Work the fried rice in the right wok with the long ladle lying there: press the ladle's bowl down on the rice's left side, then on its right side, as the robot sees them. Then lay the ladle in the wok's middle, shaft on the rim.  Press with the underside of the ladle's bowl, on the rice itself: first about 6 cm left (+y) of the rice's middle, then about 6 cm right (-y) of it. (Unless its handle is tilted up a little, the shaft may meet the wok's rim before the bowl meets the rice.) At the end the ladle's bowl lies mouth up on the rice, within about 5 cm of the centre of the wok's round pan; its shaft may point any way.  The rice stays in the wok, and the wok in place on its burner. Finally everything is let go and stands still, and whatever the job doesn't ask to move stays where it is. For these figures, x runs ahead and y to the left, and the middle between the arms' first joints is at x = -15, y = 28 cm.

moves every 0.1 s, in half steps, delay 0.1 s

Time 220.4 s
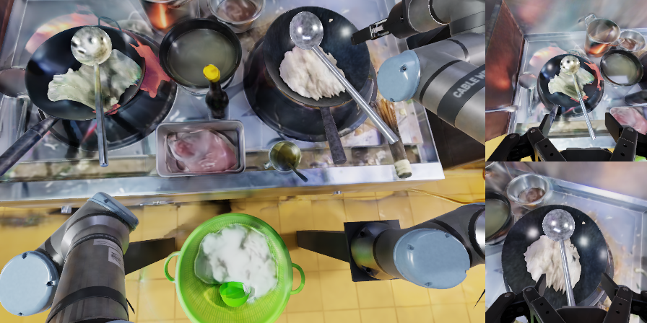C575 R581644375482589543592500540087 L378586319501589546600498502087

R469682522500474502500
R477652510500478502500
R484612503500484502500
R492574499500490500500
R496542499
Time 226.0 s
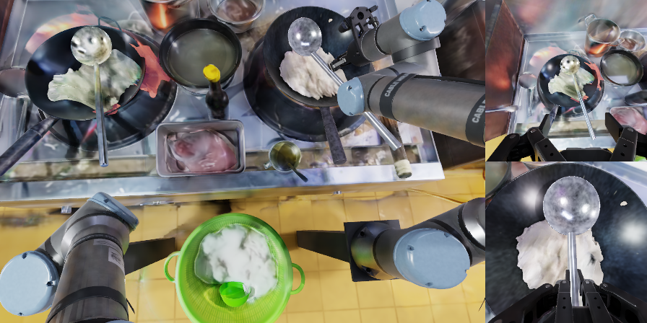C575 R573671374479592532584500555008 L378586319501589546600498502087

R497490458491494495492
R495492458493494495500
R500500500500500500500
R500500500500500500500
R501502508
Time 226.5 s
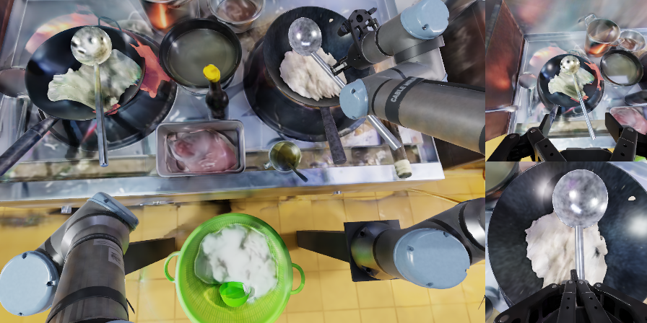C575 R572670370480593529582500557000 L378586319501589546600498502087

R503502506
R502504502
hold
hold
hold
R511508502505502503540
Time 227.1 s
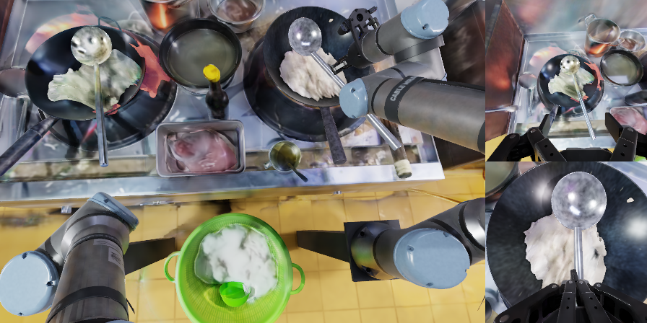C575 R572670371480593530582500557000 L378586319501589546600498502087

R519514505509504506540
R522522508514504510540
R520528511516506511540
R513534514514504510534
R505538515512504508520
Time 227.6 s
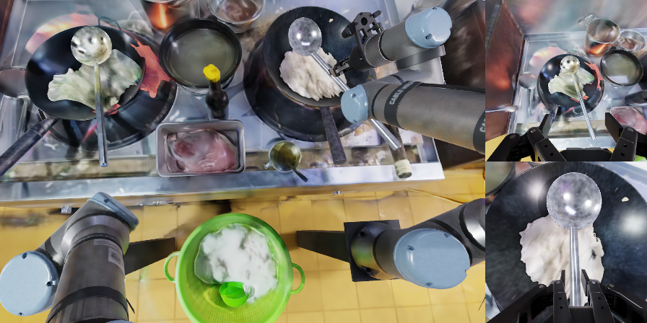C575 R575672372476590536584500555040 L378586319501589546600498502087

R499540516509504506509
R495540517505502503509
R494532513
R494530511
R494528511
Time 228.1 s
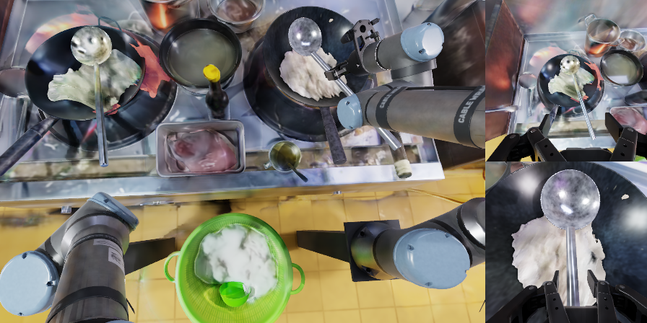C575 R574678374475589539584500554049 L378586319501589546600498502087

R494520509
R494518509
R493516507
R495512505500500500460
R497508505500500500460
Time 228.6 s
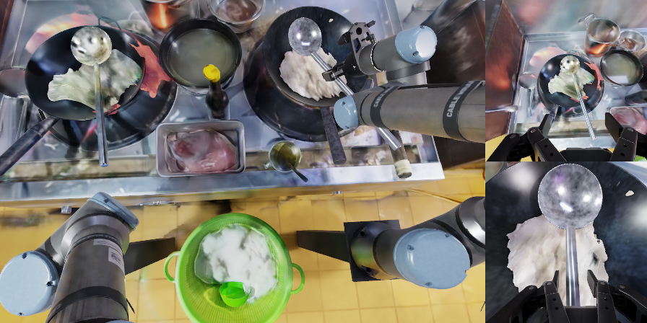C575 R574681376475589539584500554049 L378586319501589546600498502087

R496504503500500500460
hold
R498500500500500500465
R498498500500500500480
R500490498500500500480
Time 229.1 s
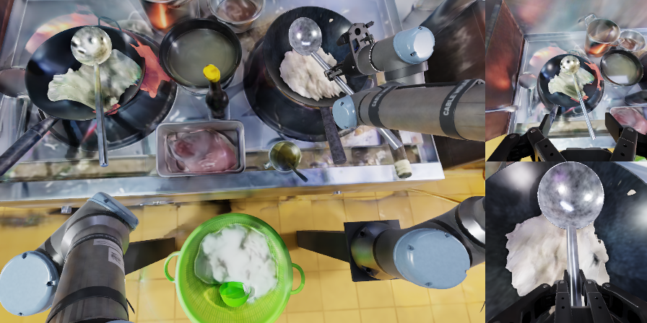C575 R573682376475589539584500554020 L378586319501589546600498502087

R500480498500500500480
R499470494498500498490
R499462492
R498458490496498499490
R498456486495498497490
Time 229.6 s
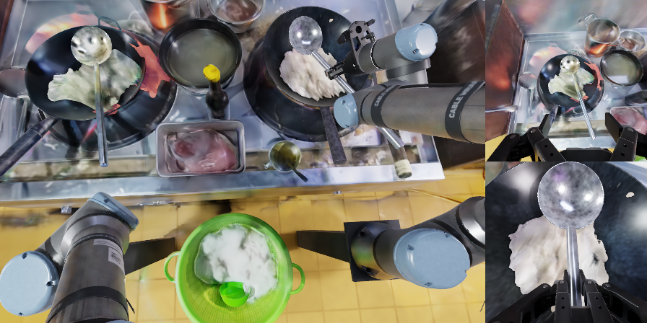C575 R573679375475589538584500554020 L378586319501589546600498502087

R498466490
R499476492
R499484496
R500490498
R500494500
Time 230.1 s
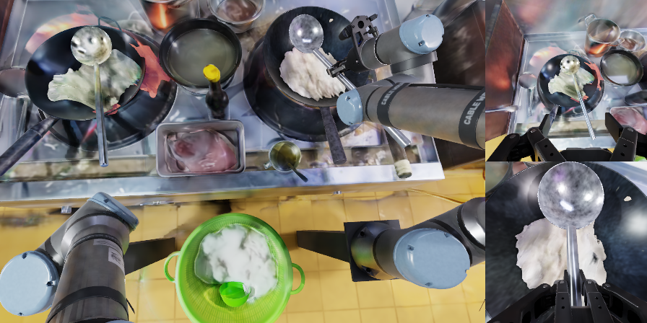C575 R573675374476590536584501554020 L378586319501589546600498502087

R500494500
R500496500
hold
hold
hold
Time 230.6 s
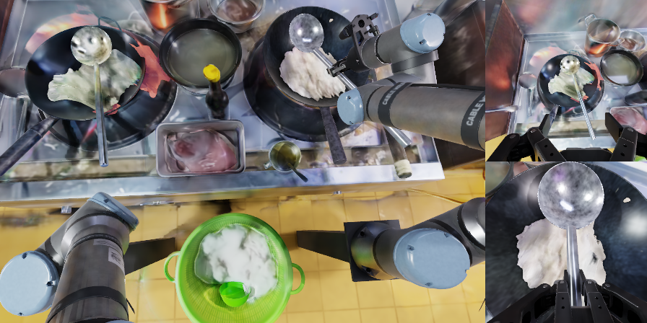C575 R573674374476590536584500555020 L378586319501589546600498502087

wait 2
R498494490498498498490
R499488482493498497490
R497484472491496494490
R496482466488496492490
R496480464488494492490
R493480463488494492490
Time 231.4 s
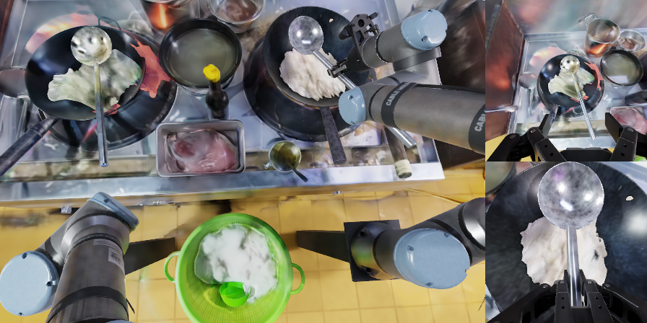C575 R573673371478592533583500556020 L378586319501589546600498502087

R493482461489494494490
R493484459491494494490
R493486459491494494490
R494488456491494494490
R494492454491494494490
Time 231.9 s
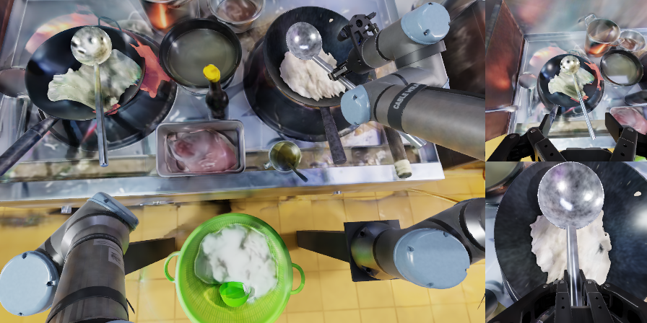C575 R572670365480594527581500558020 L378586319501589546600498502087

R494494454490492492490
R492498455488492492490
R492500455488492492490
R492504457486492490490
R493508461486494488490
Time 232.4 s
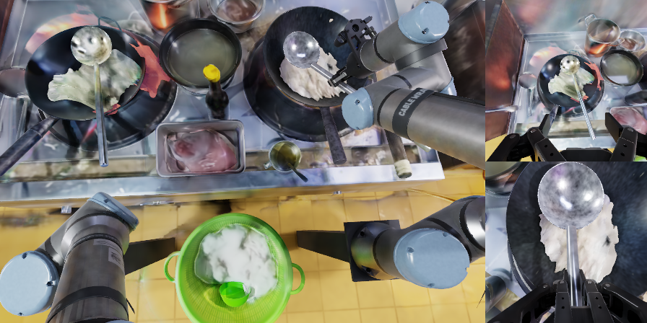C575 R570669359483596522579500561020 L378586319501589546600498502087

R495510470486496488490
R497512482486496488490
R499510492490498492490
R499512496493500495490
R500512498
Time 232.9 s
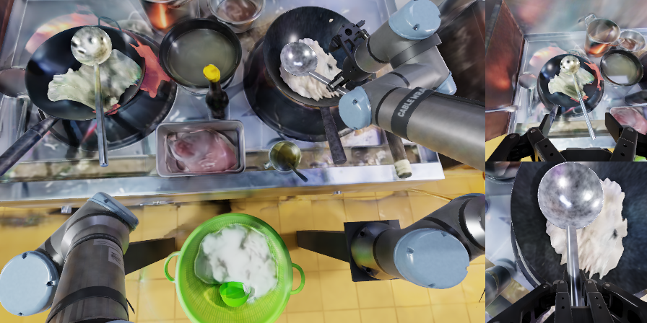C575 R570670354488598514577500563020 L378586319501589546600498502087

R500512500
R500512500
R500512502
R498512502
R500514502
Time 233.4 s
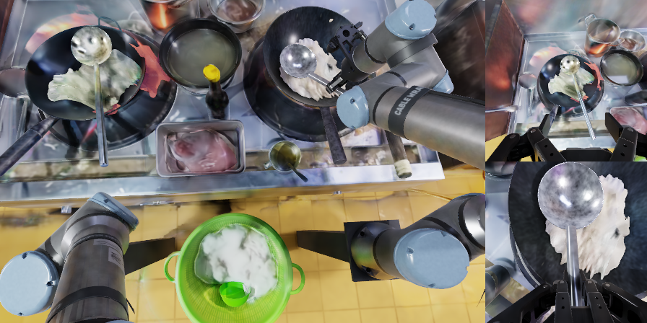C575 R570672355488598514578501563020 L378586319501589546600498502087

R500514502
R500516500
R500516500
R502516500
R502512500
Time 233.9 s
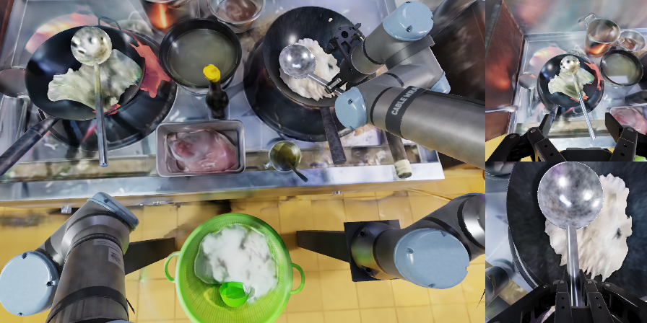C575 R569673355488598514578501563020 L378586319501589546600498502087

R502506500
hold
R502500498
R502498498
R502496498
R506488497502502502490
R509482496503504504490
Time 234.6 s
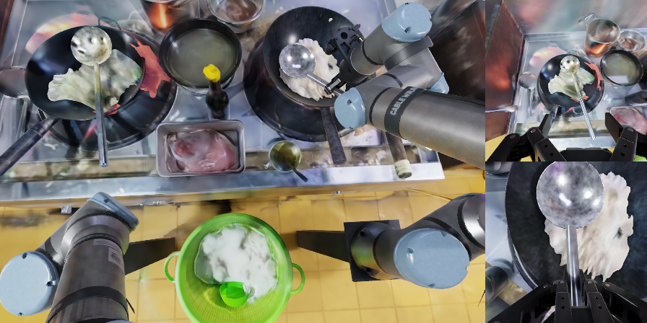C575 R570674355488598513578501563020 L378586319501589546600498502087

R519480495505508503490
R527480491505512503490
R534484488505516503490
R538486487502518502490
R542488486502520502490
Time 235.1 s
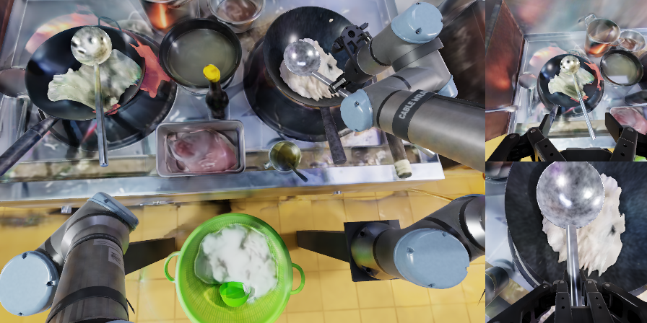C575 R572671354487598516580501560020 L378586319501589546600498502087

R542490486500520500490
R544492486500520500490
R544494486500522500490
R544496486498522498490
R546498486498522498490
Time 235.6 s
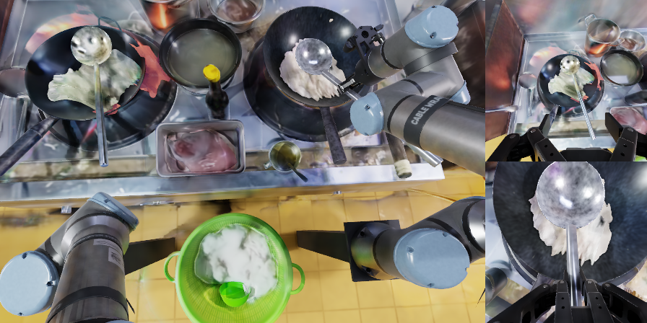C575 R579669352489598518586500550020 L378586319501589546600498502087

R547500488496522499490
R547502488495522497490
R545504490491522497490
R545506490491522495490
R535506494491518497490
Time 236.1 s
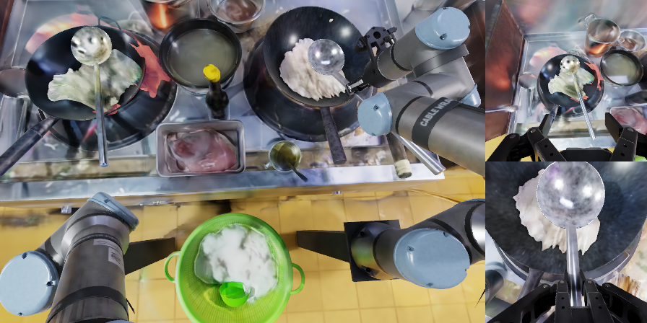C575 R586669350492598516591501541020 L378586319501589546600498502087

R526506497491514495490
R518510501489510496490
R513514502491506495490
R509518503493504497490
R507518503
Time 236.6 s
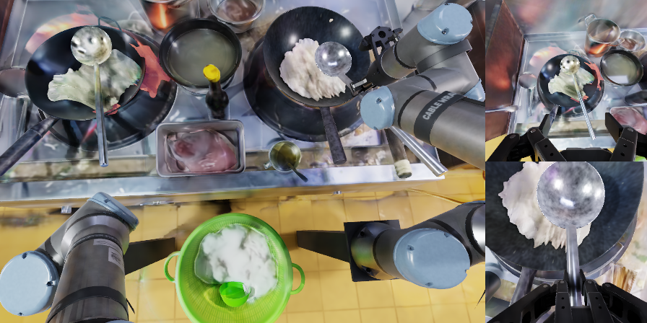C575 R589670350495599513594500535020 L378586319501589546600498502087

R504520501
R502520502
R500520502
R502518500
R502518500
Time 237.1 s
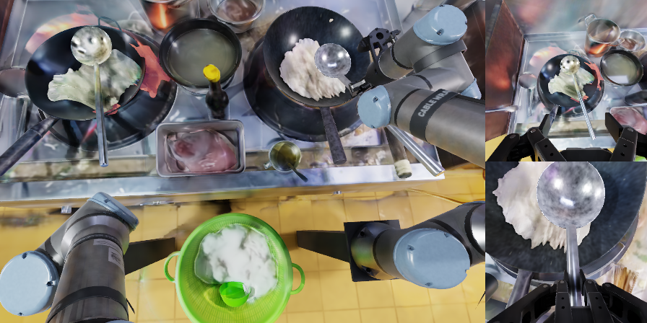C575 R589673350495599512594500535020 L378586319501589546600498502087

R502514500
R502510500
R502508500
R502506500
R502498500
